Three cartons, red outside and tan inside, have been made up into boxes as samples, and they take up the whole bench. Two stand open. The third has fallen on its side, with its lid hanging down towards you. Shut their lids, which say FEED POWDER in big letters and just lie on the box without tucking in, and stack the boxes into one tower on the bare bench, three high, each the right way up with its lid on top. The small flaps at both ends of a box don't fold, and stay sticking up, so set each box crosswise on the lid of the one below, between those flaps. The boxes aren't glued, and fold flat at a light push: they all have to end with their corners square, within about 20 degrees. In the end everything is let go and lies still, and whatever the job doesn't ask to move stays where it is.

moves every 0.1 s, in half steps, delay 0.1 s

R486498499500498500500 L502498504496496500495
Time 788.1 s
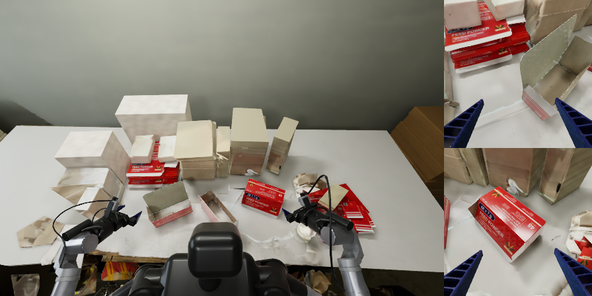C551 R589745355465559573590500543104e609711241 L384745350529557577594496467103e373709233

R474498499498496498500 L505494510494492500495
R440494497496490496486 L511486521488486501484
R414490495496486494486 L514482529480480501486
R388488494494480492478 L520478533478478503478
R376488493492478492485 L520480533478478505484
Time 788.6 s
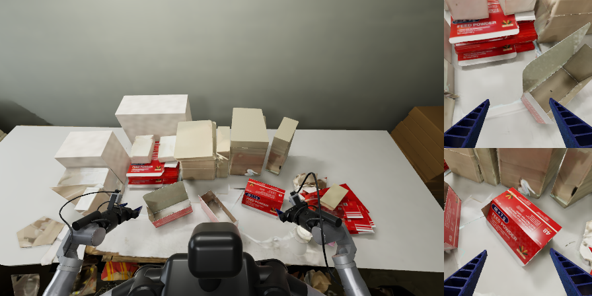C551 R575744354462562568587500549088e610707245 L386742355519566573598492482083e370699240

R370486493494476492478 L520482533478478503477
R370486493494476492485 L518484535478476503485
R370486491494476492478 L516486537478476503480
R370486491494476492485 L518488537476476503487
R372488491492478492478 L516494539478476501492
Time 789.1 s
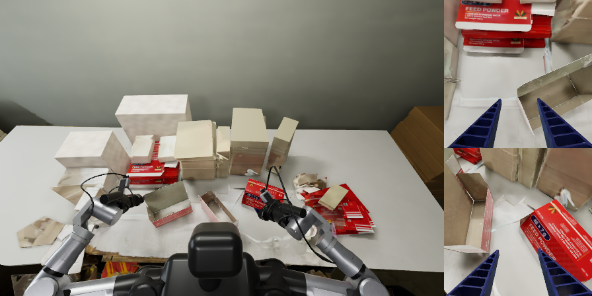C551 R542740352454569556576498565053e612691264 L391739363503581559600492506049e369684262

R372488491493478490485 L520496541478476501500
R374488491495476490477 L518504541476474501500
R374486493494476492484 L520506543478474501500
R374486495494478494479 L516512541478474501500
R374486497494480494487 L516514539478474501500
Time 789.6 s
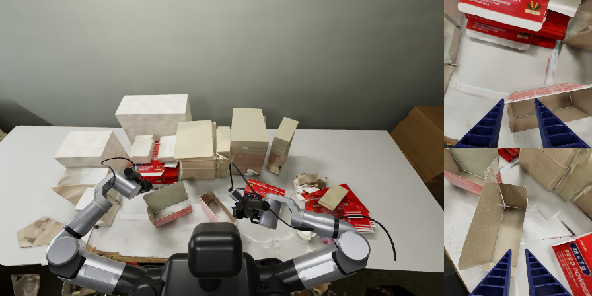C551 R509738350450576541562498579018e598665291 L397740373492591540596496529045e377673287

R376494497494480494485 L510510531484480501500
R378502497494480494492 L505506520490488501500
R392514496494484494500 L500504508496494500500
R402520496496486496500
R434518498496490498500
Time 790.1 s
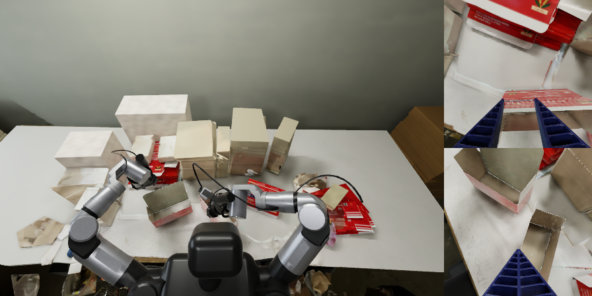C551 R479739348449581528548499588000e571653309 L399741379487595529592500540045e385671300

R458512500498494498500
R480504501
R492500498
R500500500
hold
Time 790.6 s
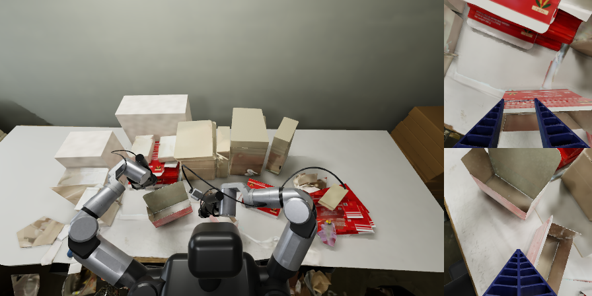C551 R472741348449582526544500590000e562653314 L399741379487595529591500541045e385671300

hold
R500514498 L500514500
R498530498 L498530498
R506548502 L499546490
R512556507 L503556486498500500500
R535540524498506498500 L514536461494500500500
R554518539496510496500 L524512437492500498500
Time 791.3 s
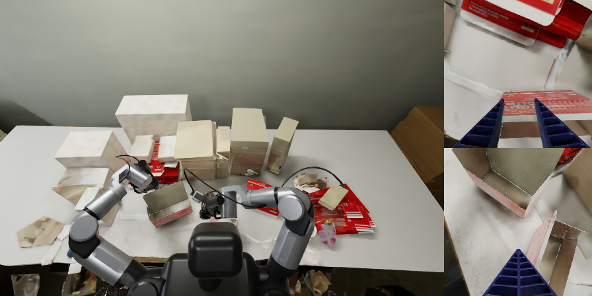C551 R473749350449582526545500589000e561655315 L400751376488595528591499542045e383673299

R561510552498514498500 L530502432492502498500
R559512551498514498500 L532508430490502497500
R559520547498512498500e540528506 L532514430490502495500
R559522549498512498500e538530506 L528518429492502496500
R584520533502524500514 L507516444488502495500
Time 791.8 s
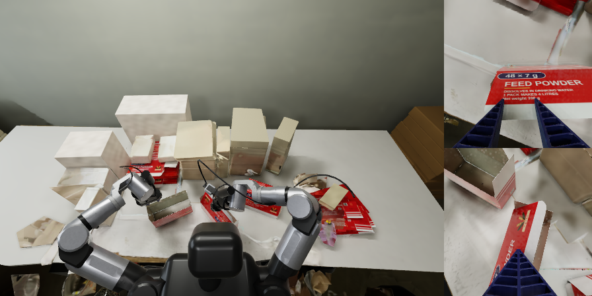C551 R488753362454583530554500584000e570659315 L407754359491597521591499542045e380673293

R611514522506536502509 L488512459482502495500
R630514507506540502514 L461506480478500491500
R632512504506542502508 L446502491477500489500
R634512502506544502515 L448500499482496493500
R634512502506544502511 L462500500486498495500
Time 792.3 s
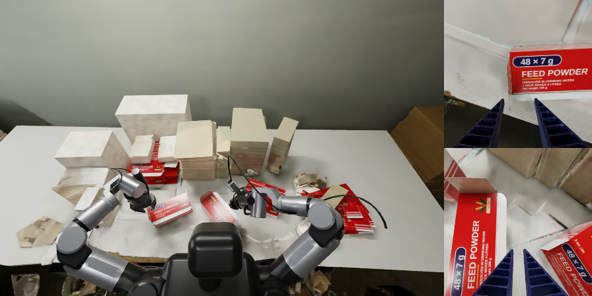C551 R518756367465580549579497561019e587662305 L401756351499600504591499541045e378674291

R634512502508544502515 L482500499492500498500
R632512502508544502510 L492500502
R624516497506544504514
R616520495506544504510
R607524488506546504506
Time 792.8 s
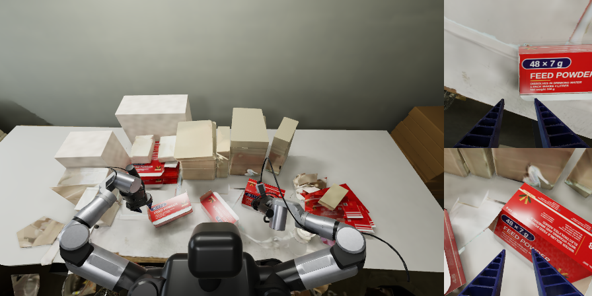C551 R552759369487575564597497524041e604673288 L397756351501600500591499541045e379675293

R597526484506548502500
R587528479506548502500
R581530477506546502500
R575530476506544502500
R569528478504540502500
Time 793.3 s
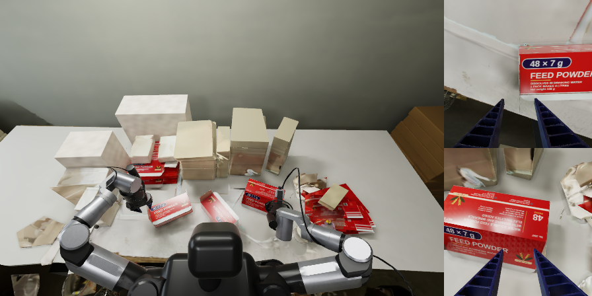C551 R576764365514570570598500480044e609679281 L397756351501600499591500541045e379675293

R547522483502526502500
R531514490502516500500
R516506495500508500500
R506504498
hold
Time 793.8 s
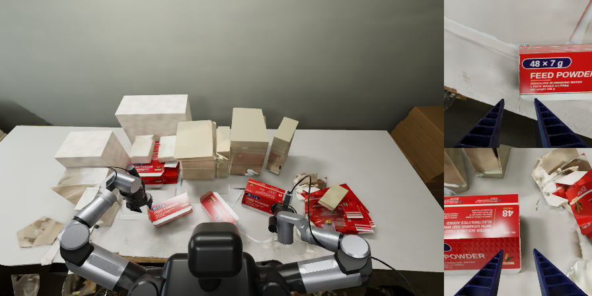C551 R585768362526569567593501463044e609679282 L397756351500600499591500541045e379675293

hold
hold
R500512500 L502518500
R502522500 L502534500
R504544494498500498495 L500556500500500502495
R506556494 L498568502500500504495
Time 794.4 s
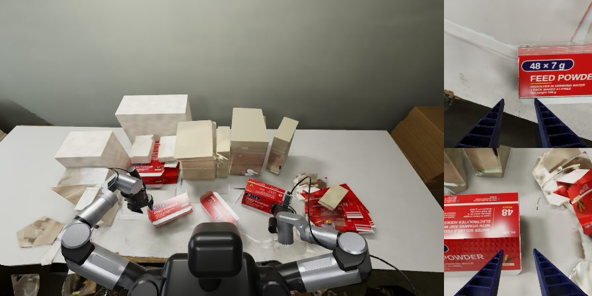C551 R585771363526569568593502463044e608679285 L397760351501600500591500541044e379676294

R504548492496500500487 L498556498498500502487
R504532494498500500490 L500536496498500500489
R502516498500500500464 L500516500500500500464
R502508498498500500469 L500506500500500500469
R500502500500500500483 L500502502502500500483
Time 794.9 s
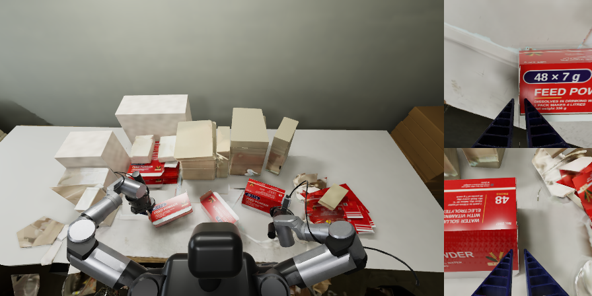C551 R586779362526569567593502463010e605678292 L397770351500600499591501541009e379678296

hold
hold
hold
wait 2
R502490500 L500480500
R502480500496502500499 L500460500
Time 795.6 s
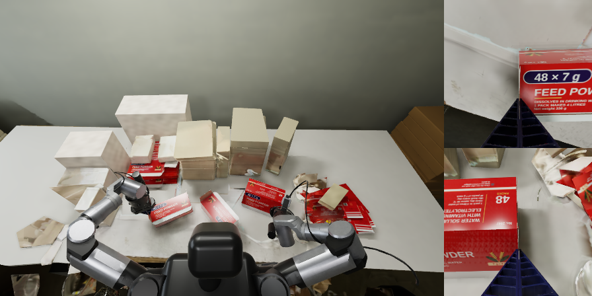C551 R586779362526569567593501463002e606678292 L397770351500600499591501541002e379677296

R508458506492506504499 L502448502
R511440515490506507499 L502448504
R511446521494506508499 L500468504
R507460518498506506499 L500488504
R505480510
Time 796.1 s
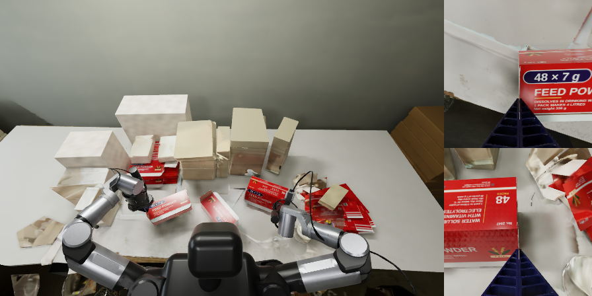C551 R588770363526576559591501459002e608678283 L397761351499600499591501541002e379675294

R504490508
R502496502
R502496502
R500498502
R500498504
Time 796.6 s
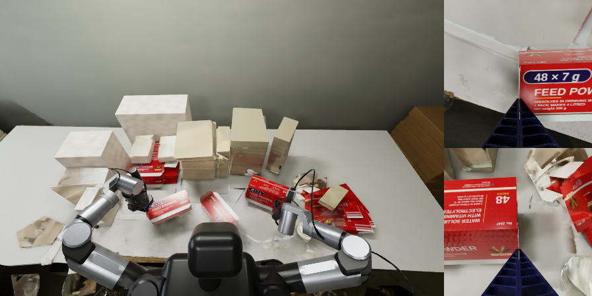C551 R589768363526576559591501458002e609679282 L397761351500600499591501541002e379675294

hold
hold
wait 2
R506486496496500504499 L506490492498498500498
R512474493494502508499 L513482483
R533444488487508515499 L530460460494498498498
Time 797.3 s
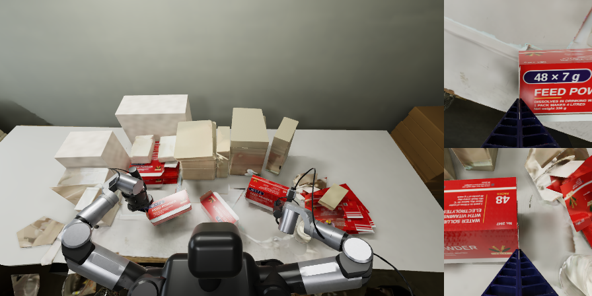C551 R589767363525578557591502458002e610680280 L398759350500600499591501542002e379675293

R545422479479510523499 L542442440490498495498
R553400483478514527499 L550428431490498493498
R553396481474514529499 L552424425490498493498
R535404484474514531499 L562428437492498496498
R519412485474514529499 L571436448492498496498
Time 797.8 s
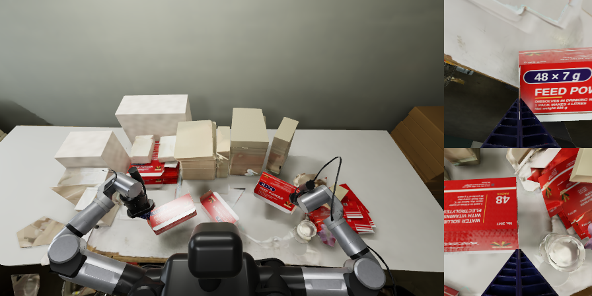C551 R599747356510593536586510450002e612684273 L409743334505599490589500545002e377672287

R497428486478520529499 L584454471494496498498
R481438489482526529499 L595468489498494500498
R463448490482526529499 L610480508500494500498
R450454493482526529499 L617488519502494500498
R440460493482528529499 L619492525502494500498
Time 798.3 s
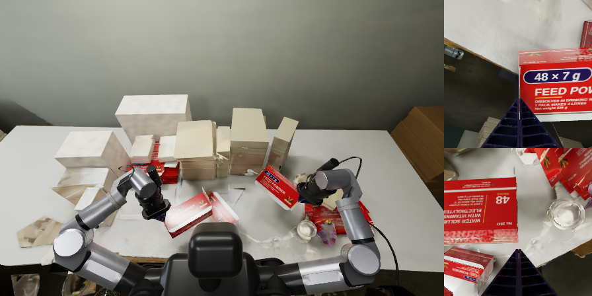C551 R594730353488598518570521432002e607675281 L434733330507599487586500551002e385665293

R434466492480528529499 L619492525500494500498
R434470492482524529499 L615500527506490504498
R436472492482524527499 L611506526512488507498
R456480493487518519499 L593526519515488511498
R472488496491510512499 L577542516517488513498e581472521
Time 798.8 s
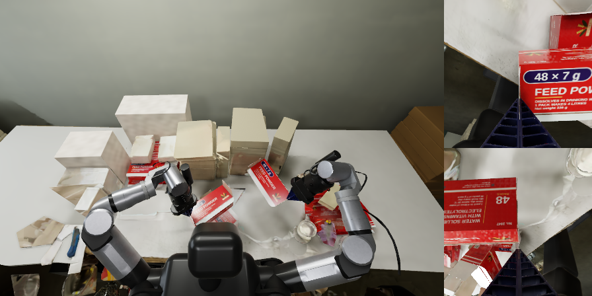C551 R577721351466594509547525415002e604670286 L463733336505600493581500559002e404658306

R488496497496504506499 L544556507510494509498
L520560503
L504548500
L500532496
L500514500
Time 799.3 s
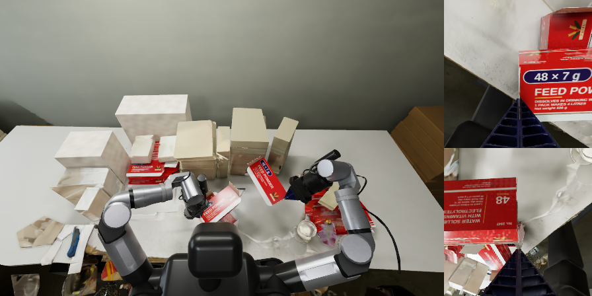C551 R575719351463593508543524413002e604670286 L472745338501600499578500562002e414656311

L498508498
hold
hold
hold
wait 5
R486494495498498502499 L500500500500500500533
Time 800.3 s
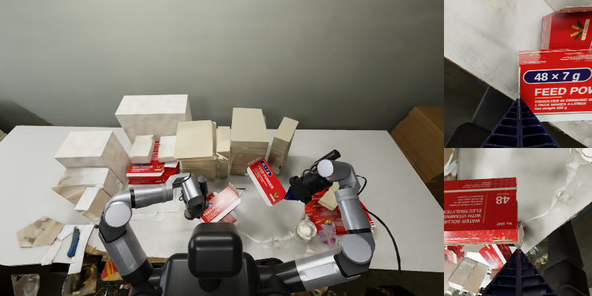C551 R575720351463593507543524413002e603670287 L472746337501600499578500562002e415656311

R474486493496498504499 L500500500500500500533
R443468485493494510499 L500486500502500500524
R417454477493490514499 L500472500502502502505
R403446474493488516499 L498444500504504502500
R399444472493488518499 L494424502506506502500
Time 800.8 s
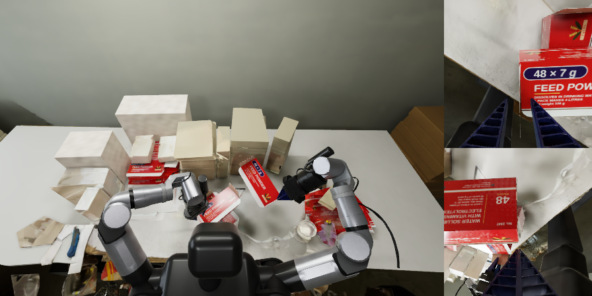C551 R561713347455589500545523414002e601667288 L471743337499600500579501561034e414655309

R398444470491488518499 L456438503512512505500
R398444470491488516499 L416462501516518507500
R401456474491488516499 L388482496516520509507
R405466477493488518499 L384488493516520509507
R417502483485488509499 L390492494514518509507
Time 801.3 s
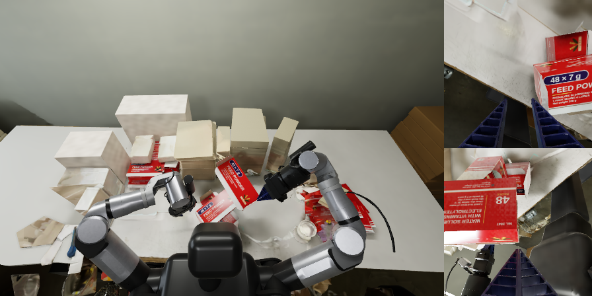C551 R536700340441580488550524417002e596663293 L453732338495599512587499550038e401654299

R427530488478486501499 L400490494512516509500
R434560494474486497499 L430494496508512506500
R440574499472488496499 L456496495506506504500
R462574498474490497499 L480498497
R482568501478490497499 L494498500
